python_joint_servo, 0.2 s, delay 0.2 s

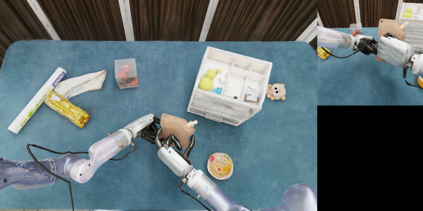R joints 52 -102 -12 -83 -78 79 -106, 410 -75 149, 79 -17 -59, 23 97 2, 96, tips -31 76 136, -37 158 138, -37 82 86, -50 86 73, -62 84 60. L joints -73 -95 -4 -76 42 29 -40, 404 -38 107, -35 -89 -30, 92 -27 -28, 12, tips 1 100 107, 21 116 138, 25 85 86, 40 87 72, 54 84 62. Camera 232 -14 857, 36 0 -93, 4 -100 1
right.servo_j([0.913, -1.774, -0.203, -1.440, -1.363, 1.385, -1.850])
right.gripper.move(0.096)
right.move_thumb(-0.031, 0.076, 0.136)
right.move_index(-0.037, 0.158, 0.138)
right.move_middle(-0.037, 0.082, 0.086)
right.move_ring(-0.050, 0.086, 0.073)
right.move_little(-0.062, 0.084, 0.060)
left.servo_j([-1.278, -1.654, -0.064, -1.320, 0.733, 0.513, -0.706])
left.gripper.move(0.012)
left.move_thumb(0.001, 0.100, 0.107)
left.move_index(0.021, 0.116, 0.138)
left.move_middle(0.025, 0.085, 0.086)
left.move_ring(0.040, 0.087, 0.072)
left.move_little(0.054, 0.084, 0.062)

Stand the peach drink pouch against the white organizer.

right.servo_j([0.911, -1.780, -0.199, -1.440, -1.360, 1.386, -1.862])
right.gripper.move(0.043)
right.move_thumb(-0.029, 0.083, 0.132)
right.move_index(-0.038, 0.154, 0.138)
left.servo_j([-1.279, -1.655, -0.063, -1.320, 0.734, 0.513, -0.706])
left.gripper.move(0.000)
left.move_index(0.021, 0.117, 0.138)
